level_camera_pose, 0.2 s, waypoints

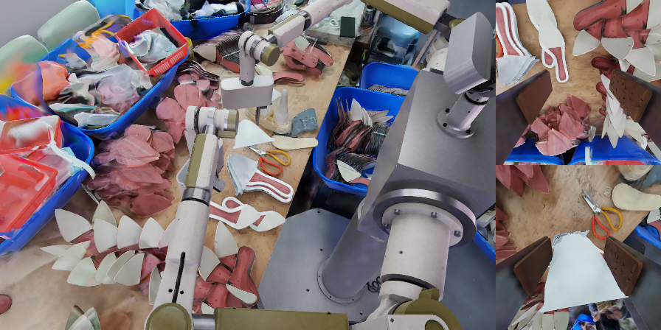R -4 823 760, -1 100 1, 99 1 16, 58. L -109 794 464, 0 100 0, -45 0 -89, 68. Camera 1073, 0 81 58, 100 0 0
R499706440499600501599501516058 L473698366500600500455500411068

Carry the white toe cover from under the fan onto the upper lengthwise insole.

R499703438499600501600501508032 L473698366500600500456500410068
